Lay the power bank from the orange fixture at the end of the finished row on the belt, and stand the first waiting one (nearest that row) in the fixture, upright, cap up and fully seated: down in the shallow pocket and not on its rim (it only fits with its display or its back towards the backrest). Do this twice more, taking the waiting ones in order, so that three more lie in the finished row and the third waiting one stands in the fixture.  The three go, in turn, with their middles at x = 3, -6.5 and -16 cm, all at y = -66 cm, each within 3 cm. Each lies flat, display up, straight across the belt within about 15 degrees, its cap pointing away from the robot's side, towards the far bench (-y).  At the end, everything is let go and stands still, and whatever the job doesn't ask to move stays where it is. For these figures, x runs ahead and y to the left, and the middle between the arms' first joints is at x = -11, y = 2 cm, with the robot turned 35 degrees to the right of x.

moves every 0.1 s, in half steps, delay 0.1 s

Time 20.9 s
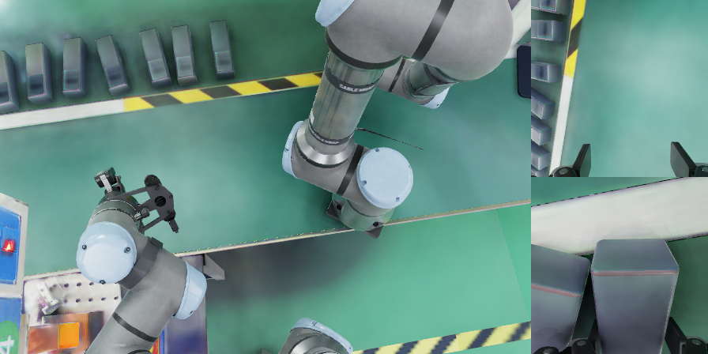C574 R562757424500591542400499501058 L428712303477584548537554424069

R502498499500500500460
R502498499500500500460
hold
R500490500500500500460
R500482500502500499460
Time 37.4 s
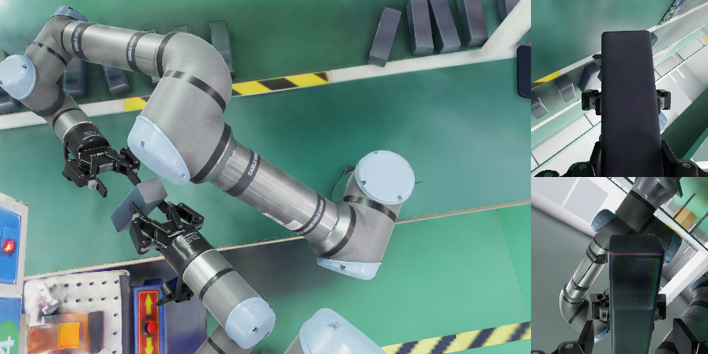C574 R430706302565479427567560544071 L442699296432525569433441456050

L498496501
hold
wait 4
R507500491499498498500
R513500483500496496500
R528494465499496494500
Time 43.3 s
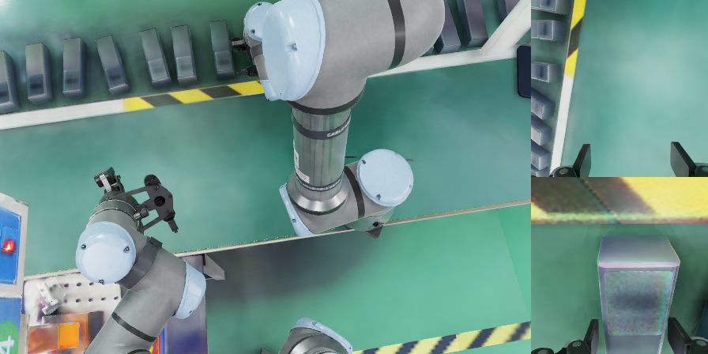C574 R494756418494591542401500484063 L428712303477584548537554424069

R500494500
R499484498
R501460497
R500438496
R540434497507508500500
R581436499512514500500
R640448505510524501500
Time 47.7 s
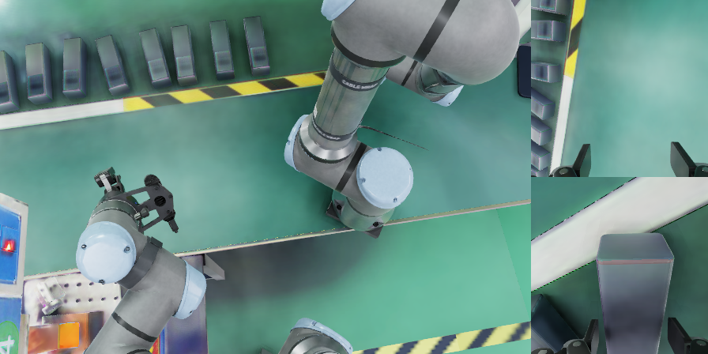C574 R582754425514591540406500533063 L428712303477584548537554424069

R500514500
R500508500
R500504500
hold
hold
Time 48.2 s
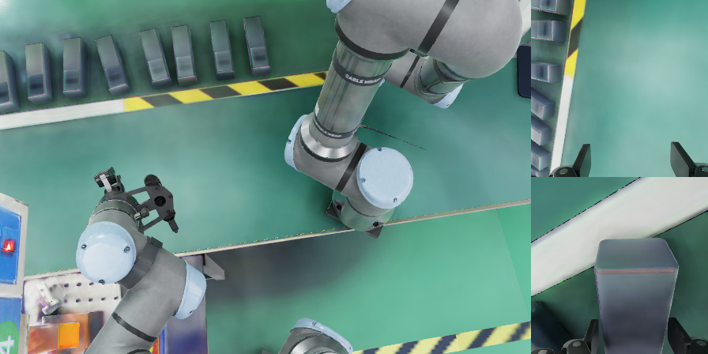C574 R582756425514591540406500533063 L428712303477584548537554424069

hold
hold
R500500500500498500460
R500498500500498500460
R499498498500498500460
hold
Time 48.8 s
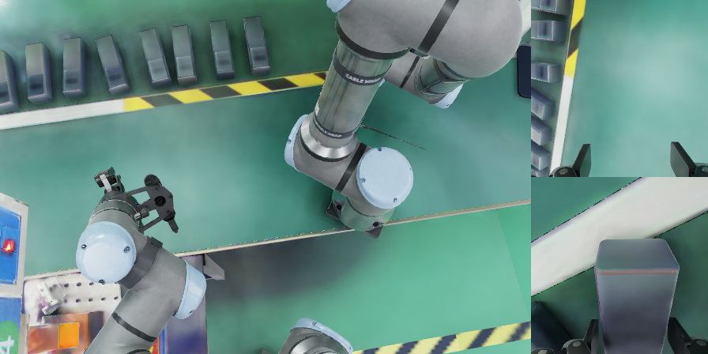C574 R581756425514591540406500533058 L428712303477584548537554424069

R499490498500500500460
R499482498500500500460
R497458499500500500460
R495438499500500500460
R452420482502484492490
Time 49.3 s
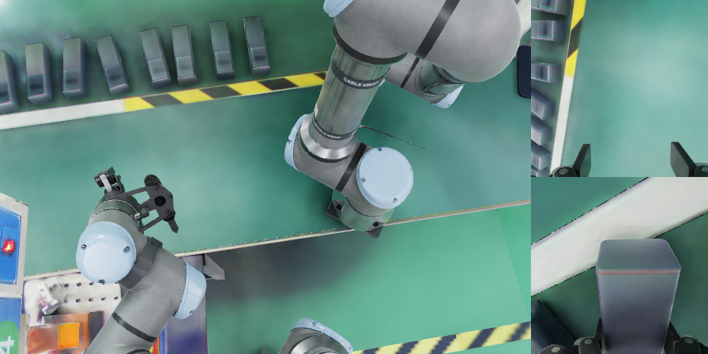C574 R581754424514591540405500533050 L428712303477584548537554424069

R410408463504470484490
R362416436506450475490
R328430414508436470490
R305446399509426469490
R293458390509420469490
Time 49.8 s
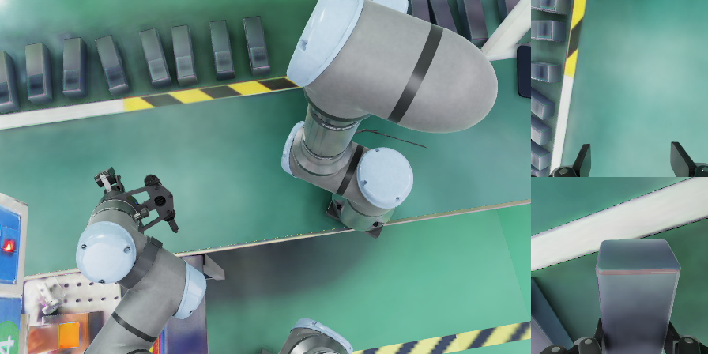C574 R566742418514589544401508515050 L428712303477584548537554424069

R286468387507414473490
R283474385507412477490
R280478384505410481490
R280482384505408485490
R279484382505406488490
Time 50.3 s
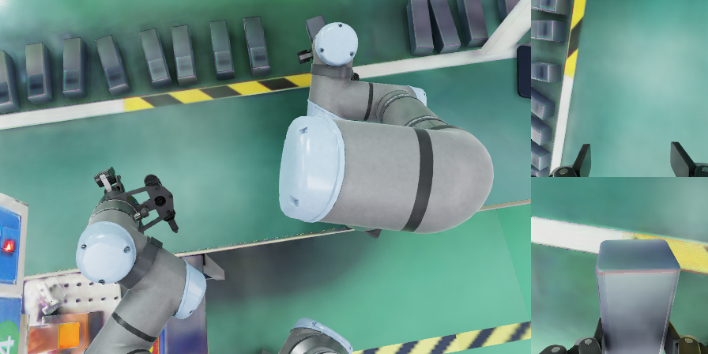C574 R534737401504586552406521472050 L428712303477584548537554424069

R280488380504404491490
R281490374506400494490
R281492370508400498490
R286492362513398502490
R289492356515398505490
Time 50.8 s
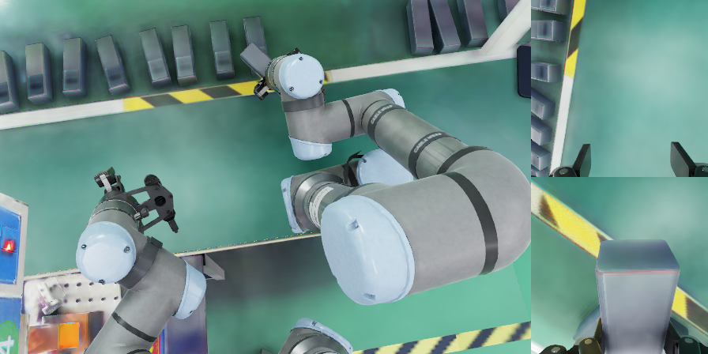C574 R500735383481585550433526430050 L428712303477584548537554424069

R295490347518396510490
R299490338520396514490
R307488331522394522490
R310486325524392525490
R319484317525390534490
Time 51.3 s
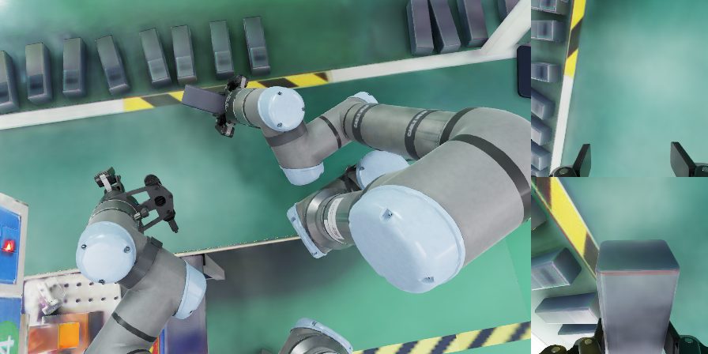C574 R469734361452578539477531408050 L428712303477584548537554424069

R324484309526386540490
R339480300528386546490
R353476292530388550490
R380466313525410541490
R401456338519432533490
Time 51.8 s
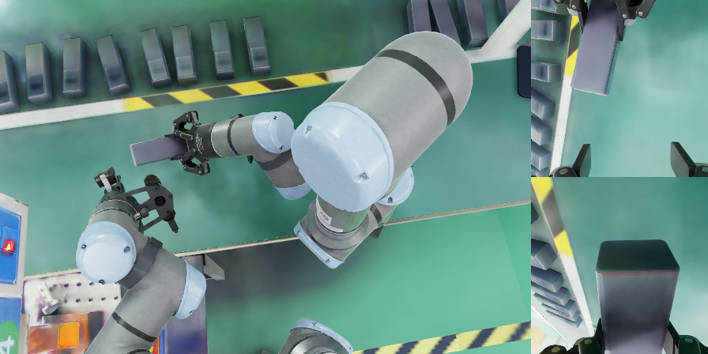C574 R443732332422561511523544413050 L428712303477584548537554424069

R428456380512458521490
R449460414507476512490
R467472448504488507490
R480482470502494503490
R489488486
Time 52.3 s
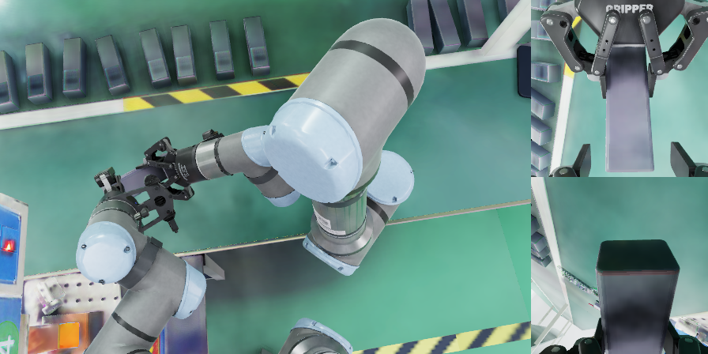C574 R432726315415552495537553424050 L428712303477584548537554424069

R494494494
R496496498
R497496499
hold
hold
hold
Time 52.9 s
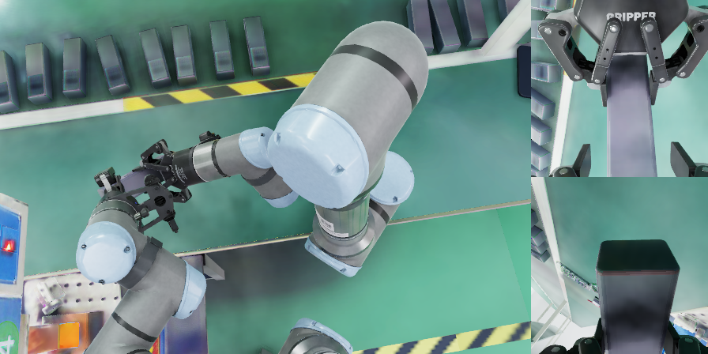C574 R431725313415552494537553424050 L428712303477584548537554424069

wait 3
L499510505499500498500
L497518511501498497500
L493540523
L488556535500498496500
L486560536
L487556533
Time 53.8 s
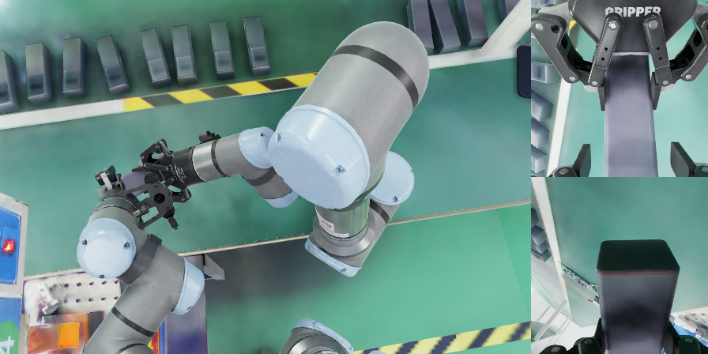C574 R431725313414551494537553424050 L427716305478585548538553424069

L490538522499500498460
L494524513500500500460
L497512507500500500460
L499504503
R500500500500500500521 L501500502500500500460
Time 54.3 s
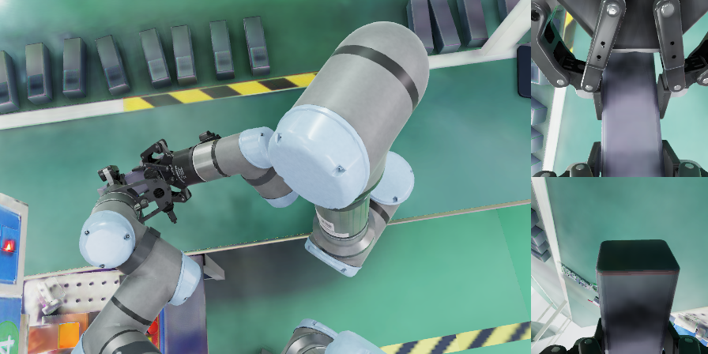C574 R431725314414552495537554424050 L426722309478585548538553424051

R502500499500500500521 L503500501500500500460
R508496498500500500521 L502500499500500500460
R513492499500500500521 L502500499500500500460
R532482499500500500520 L495498496
R548472502 L488496491
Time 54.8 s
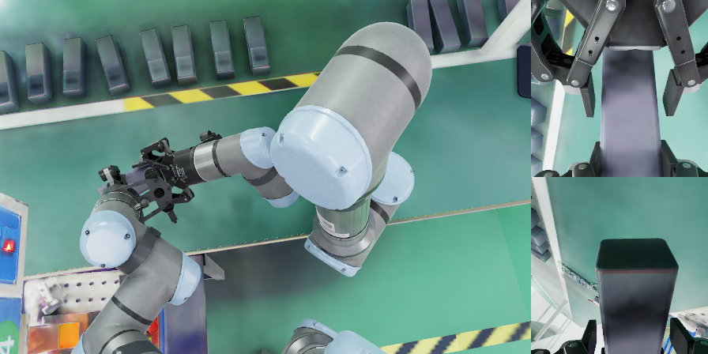C574 R432724314414551495537554424068 L426722309478585548538553424050

R550476510486522485500 L468490477
R549480515475542470500 L451486464499500503490
R541490522464570451500 L429488428491494531490
R534496526457588439500 L416496394482490560490
R529502525458600430500 L439500346466490588490
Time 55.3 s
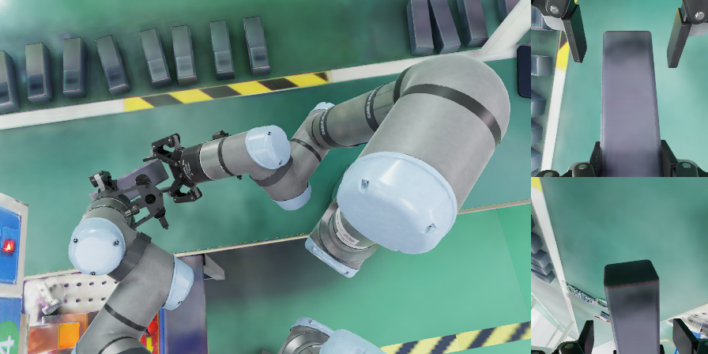C574 R438722315418558500532546417071 L422721306478585547538552424050

R525506522461606423500 L467500311453494605490
R525508518466610420500 L504494291443494608490
R524508513473612419500 L533488285438496607490
R527506510479614417500 L530486284435494594490
R525506506482616415500 L519486289433492584490
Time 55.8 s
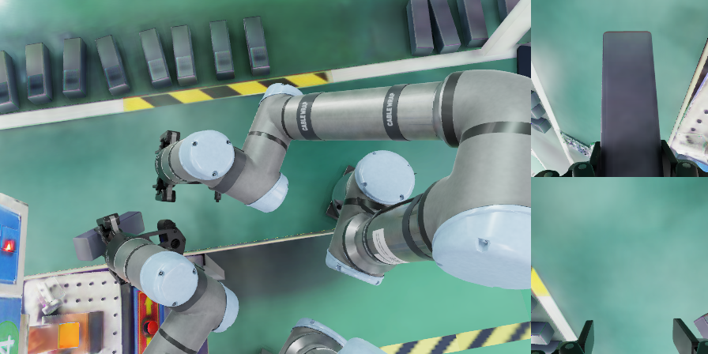C574 R441724319453586519495518402071 L415722281437572529515548414050

R526502505488620414500 L467498299430490562490
R527500503492622412500 L419510309427488546490
R527500498501622411500 L382524326435488527490
R525498495506622408500 L361534341442488516490
R523498491515612412500 L370534370458492508490
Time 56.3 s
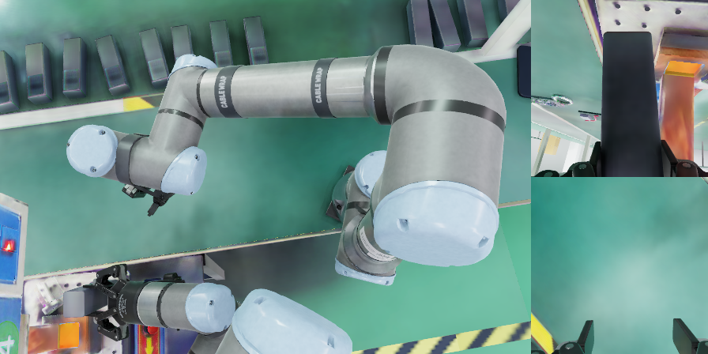C574 R445726320516597521442526423071 L409723248413550502507515401050

R519496489522600415500 L384530399473494505490
R513496487522578431500 L411524429485498502490
R510496489520558444500 L435516453491498501490
R507498491515538463500 L458510472
R503498493510522478500 L474506483
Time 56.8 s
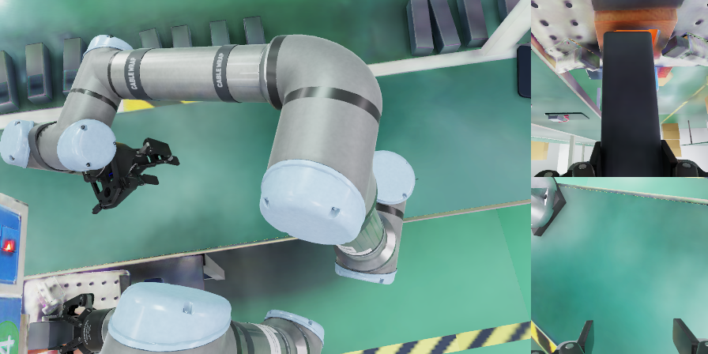C574 R448725318560580510429558459071 L393727234412547492509501400050

R502500496505512488500 L486502492
R501500497503506493500 L492500495
L496500498
hold
hold
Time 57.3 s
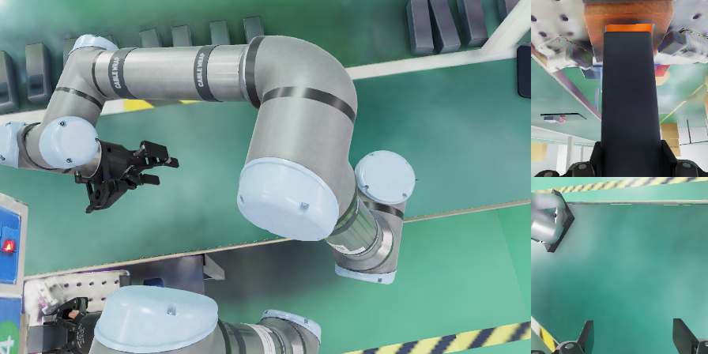C574 R448725318566575507431564467071 L391728232412547492509500400050

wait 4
L499500498
L496502498
L491506493501498502490
L486510492
L486514492
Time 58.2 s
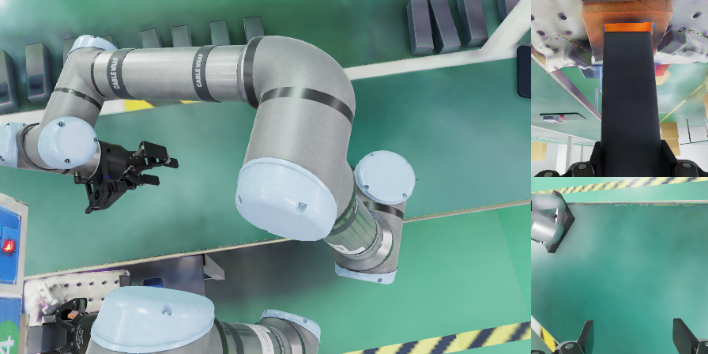C574 R448725318566574507431565467071 L390728232412547491510500400050

L489518493
L492522495
L496524498
L497522499
L500518500
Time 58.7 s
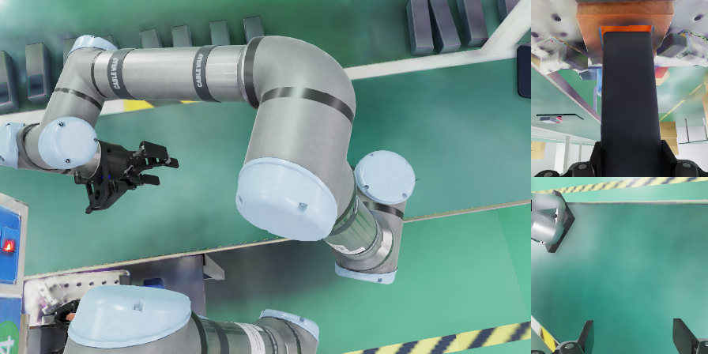C574 R448725318566574507431565467071 L389731231412546491510500401050

L500512500
L500508500
L500504500
hold
hold
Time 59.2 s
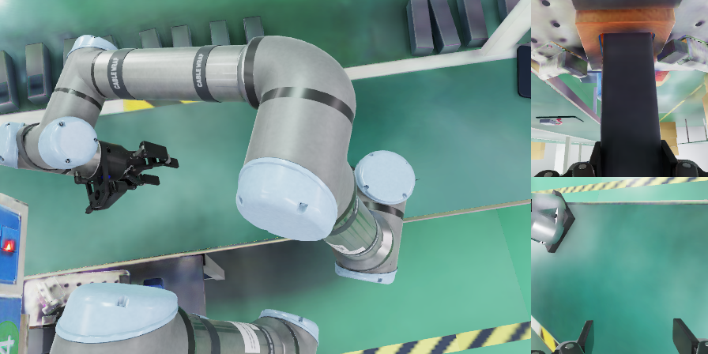C574 R448725318566574507431565467071 L389732231412546491510500401050

hold
hold
L500500500501500502520
L500500500501500502520
L507498500501500502520
L515496502500500500520
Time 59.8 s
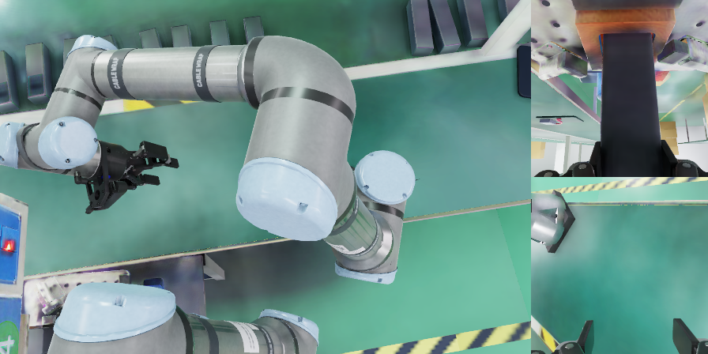C574 R448725318566574507431565467071 L389732231412546491510501401052

L533492504499500498514
L547488505498502497500
L550486505
L547486505
L534490503
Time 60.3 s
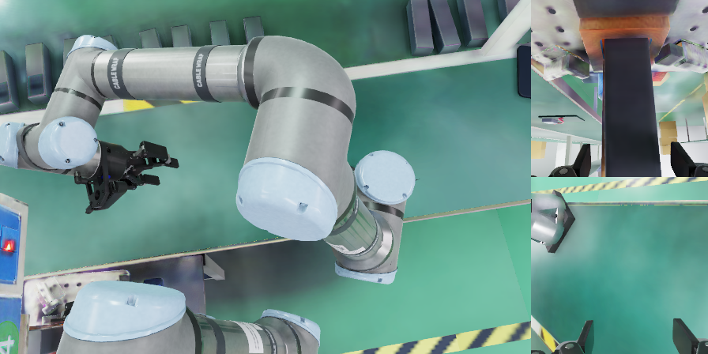C574 R448725318566574507431565467071 L393731231412546491510500400069

L523494503
L513498502
L507500500
L504500502
hold
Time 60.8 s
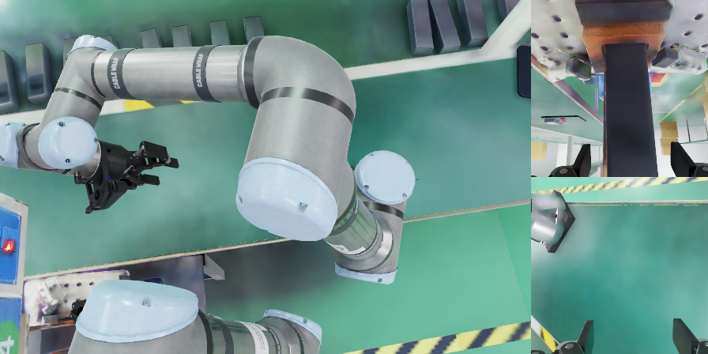C574 R448725318566574507431565467071 L396730232412547491510500400069

hold
hold
hold
hold
hold
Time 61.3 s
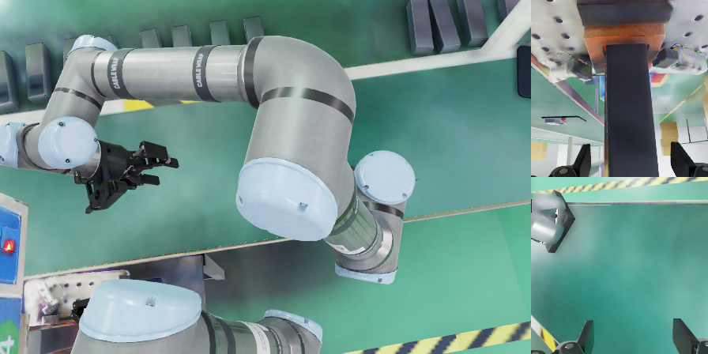C574 R448725318566574507431565467071 L397730232412547491510500400069

hold
L492502498
L484506496
L464514494
L446520491
L446522491
L448520491
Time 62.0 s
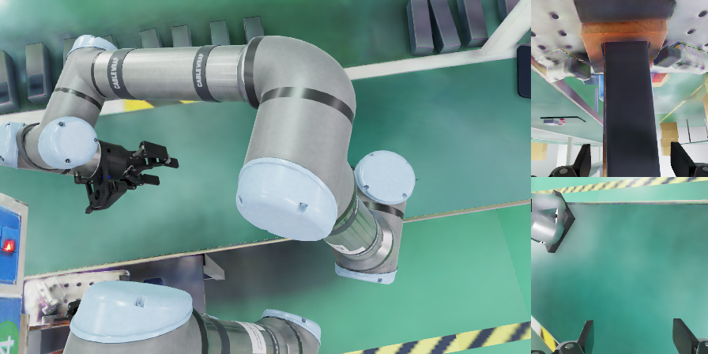C574 R448725318566574507431565467071 L394731232412547492510500400069

L461516493
L474510495
L485506498500500500460
L493502497500500500460
L497500499500500500460
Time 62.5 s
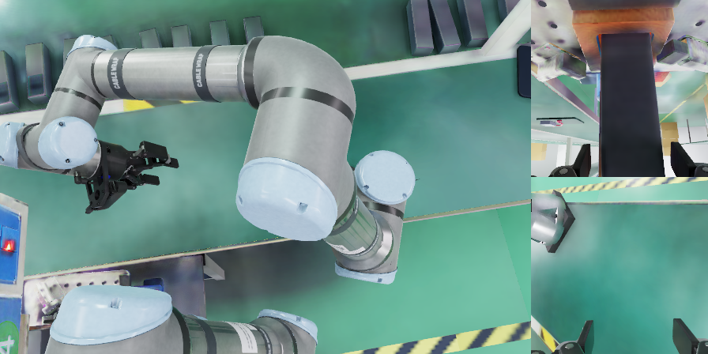C574 R448725318566574507431565467071 L388733231412547492510500400069

hold
L499500498500500500460
L499500498500500500460
L499500498500500500460
R499498498503506493500 L499496498500500500460
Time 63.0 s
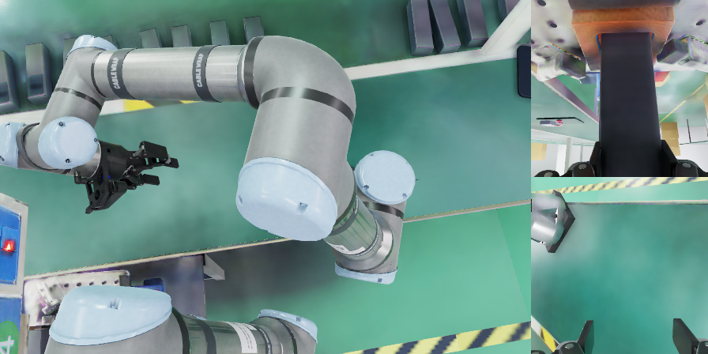C574 R448725318566574507431565467071 L388733231412547492510500400050

R497496495506512487500 L500490500
R492490486517528469500 L502476499
R488486479525542452500 L504462500
R482478469539560433500 L531456505
R475470461550574417500 L557454510
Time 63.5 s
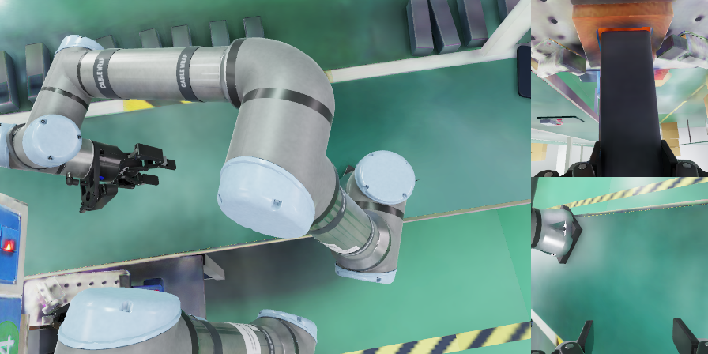C574 R447724317575566504436574478071 L388731230412547492509500400050

R468460458556584406500 L596456543489510502490
R459452459559590400500 L625456573481518504490
R451444461560594397500 L648454605470530508490
R445438465559596395500 L665450625459540513490
R438436467559596393500 L676442635453550519490
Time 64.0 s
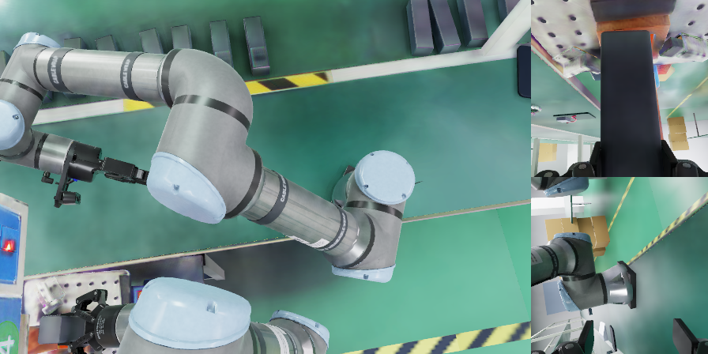C574 R443719311593531483471594517071 L400725236411546493505495400050

R432436468557594389500 L683436640451556522490
R436442466555582393500 L656424656453572526490
R439448464550572396500 L630414672458586527490
R453460468539554414500 L609406687461604532490
R465470472531538431500 L597402698463616536490
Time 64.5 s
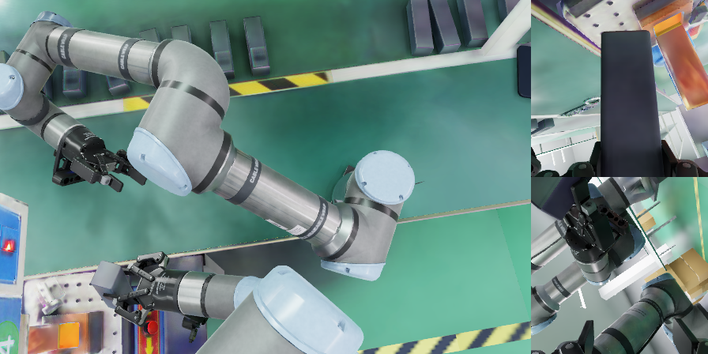C574 R434709305579490439544578544071 L426715261408536514473468409050

R479482480519524454500 L587404693467616538490
R487490487511514472500 L578410682471612541490
R493494492505506485500 L562426644477590535490
R498496497503504493500 L549440613483572531490
L533460571489546521490
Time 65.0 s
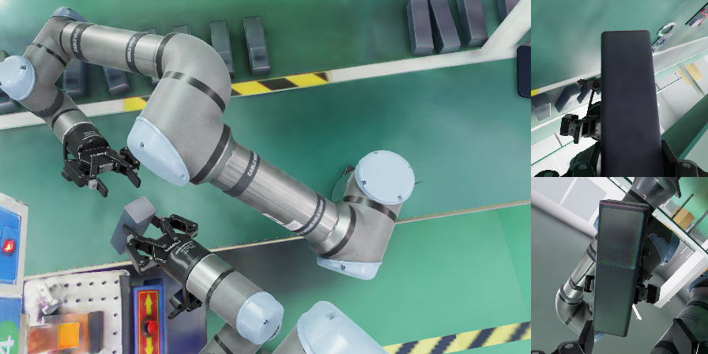C574 R430707302566480428566561544071 L438702289424528559437447443050

L520474542494528513490
L511486522498514508490
L504492511500508504490
L501494506
L499496503
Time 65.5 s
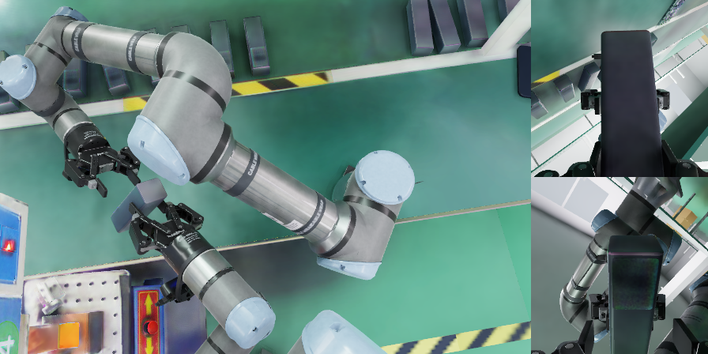C574 R430706302565479427567560544071 L442698296432525569433441456050

hold
hold
hold
hold
hold
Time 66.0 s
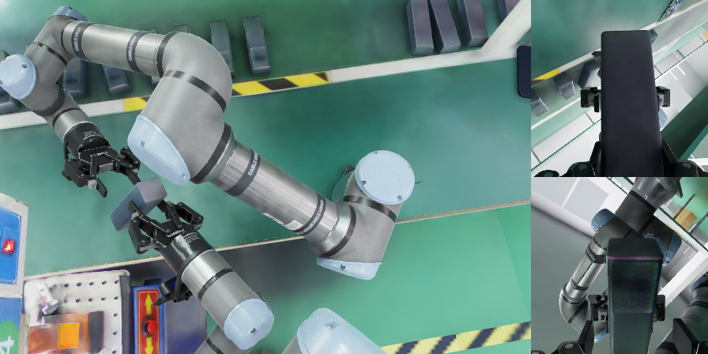C574 R430706302565480427567560544071 L442698296433524570433440456050

R507500491499498498500
R513498483500498496500
R530494464499496494500
R544488448499496494500
R546488447
R543488451
R531490465501500497460
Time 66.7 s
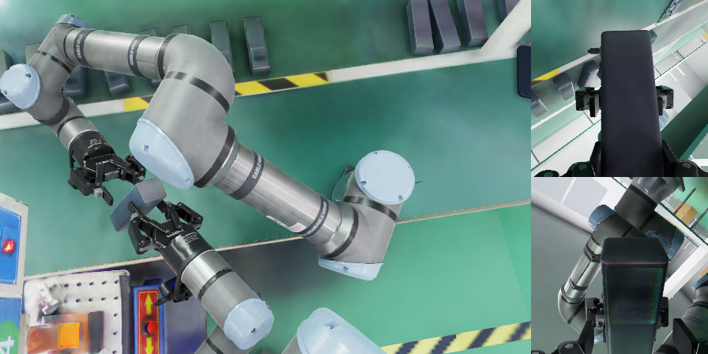C574 R435705297566478428568559544071 L441698296433524570433440456050

R519494477502500499460
R509496488500500500460
R503498493
R501500497500500500460 L500500500500500500520
R499500498500500500460 L502498499500500500520
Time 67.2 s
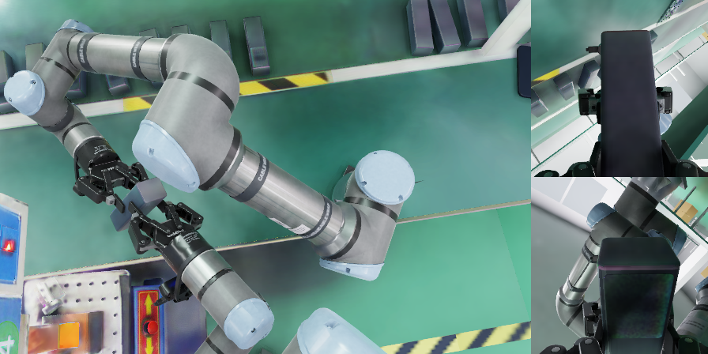C574 R438704294566477429568558545050 L441698296433524570433440456050

R496500505500500500460 L502500499500500500520
R493498511500500500460 L502500499500500500520
R483496531 L500500500500500500514
R475494548
R488502586495490508490 L498504501502496492500
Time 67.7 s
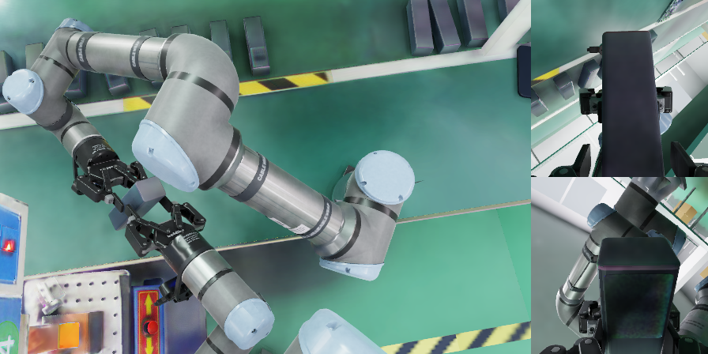C574 R437704295566478429568559545050 L442698296433524570433440456069

R505510618493478516490 L494506501507494484500
R544532648487456533490 L487514505515486463500
R578550670483436545490 L479518508524478446500
R603572681480418556490 L473524509533466422500
R618586686478406564490 L468530512541456404500
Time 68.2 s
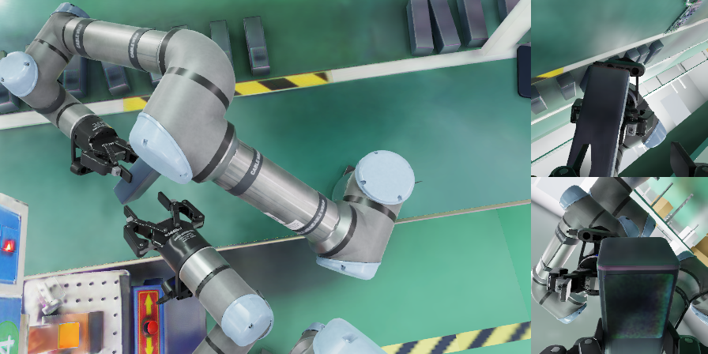C574 R440707313579484441552568551050 L440699296433529568428452449069

R629592686479396571490 L466532513545446392500
R635596680479390575490 L465534516547440384500
R638592678481392578490 L465534516546434382500
R641586675484394582490 L468534517545430380500
R634574671485406581490 L467532515542426379500
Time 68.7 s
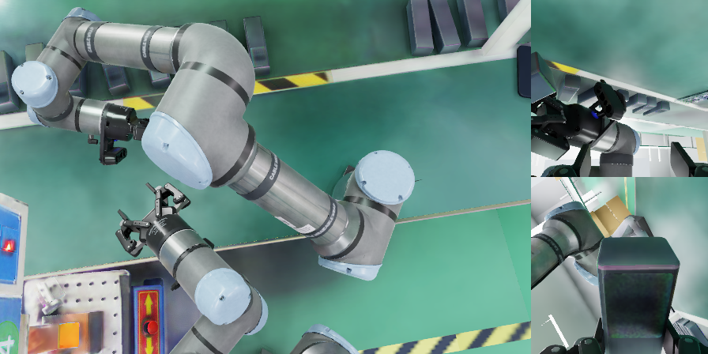C574 R460721340598515490493583555050 L435705299438551559434507425069

R630564667488416577490 L470530516540424379500
R619554657492428572490 L472530516535420379500
R609546649494438569490 L474528515533420380500
R601538638498446564490 L479524515527424389500
R593532629501452560490 L480520514523428398500
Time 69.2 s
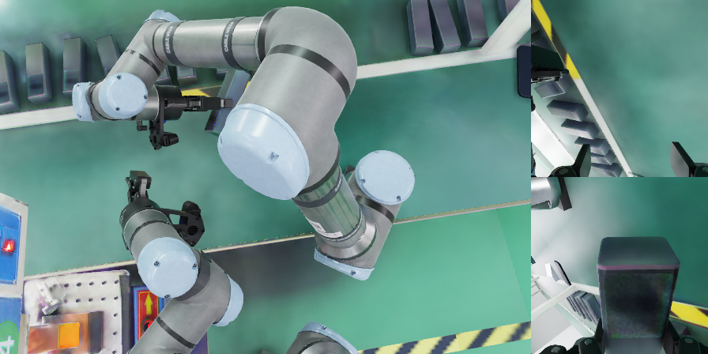C574 R479732365580554526440572534050 L431710302457574551487551415069

R590524621503456556490 L485516509516442418500
R589520615504460554490 L488512507512454437500
R596516615502460555490 L491508505508470458500
R602514616499462554490 L495504503505482476500
R609522628494460557490 L496502500502490487500
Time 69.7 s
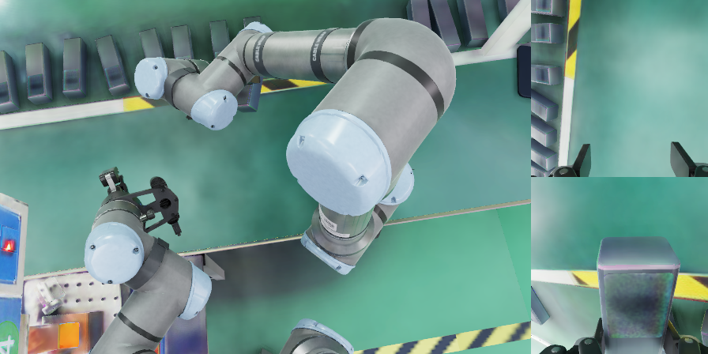C574 R493737383552575541415549517050 L429712303475584548532554423069

R613528640489460560490 L496502500501496495500
R612536657487458564490
R611538671487456568490
R597542659494462560490
R583544644498468552490
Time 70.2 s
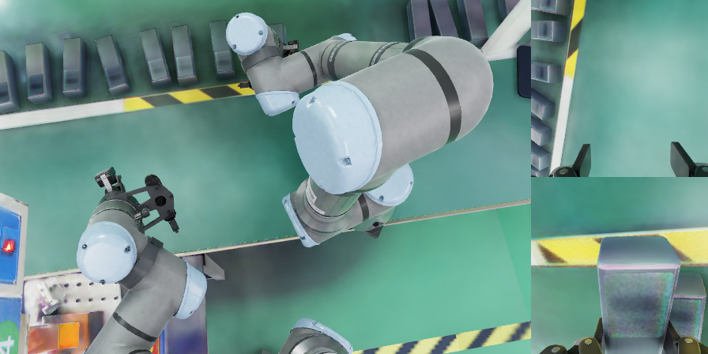C574 R509743404516590541402519496050 L428712303477584548537554424069

R558550605501478537490
R537558574503486524490
R520558546501492513490
R510558529501496506490
R504548519
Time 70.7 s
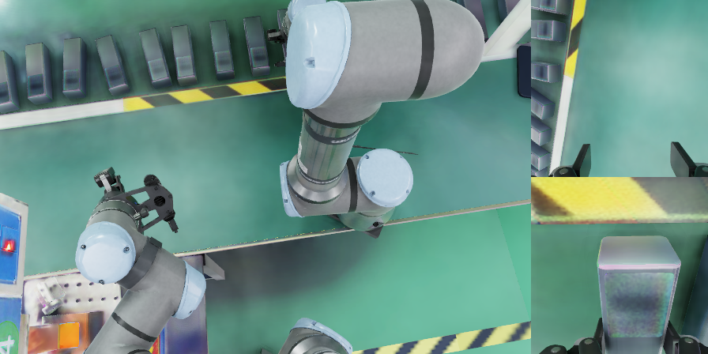C574 R517750420494591541401501485050 L428712303477584549537554424069

R502538511
R501526506500500500514
R500518504500500500508
R501510502500500500508
R501506502500500500508
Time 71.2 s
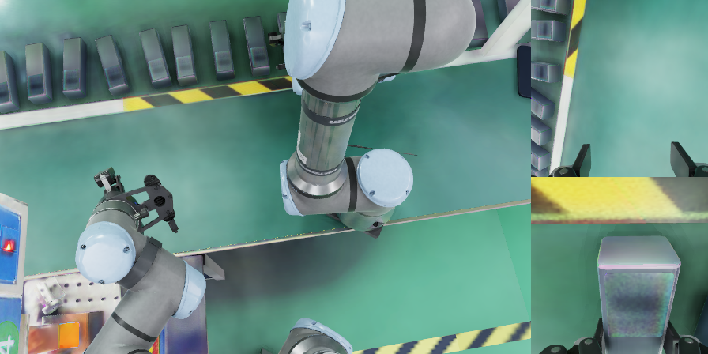C574 R517755421494591542401500484050 L428712303477584548537554424069

R500504500500500500508
R500504500
hold
hold
hold
